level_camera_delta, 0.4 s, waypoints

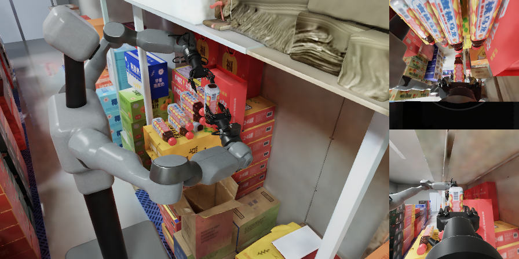R 75 594 1091, -29 -18 94, 96 2 29, 56. L 46 568 1173, 26 51 -82, 95 0 31, 83. Camera 1428, 0 55 83, 100 0 0

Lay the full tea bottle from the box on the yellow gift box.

R500493502501500500480 L506499497500500500501
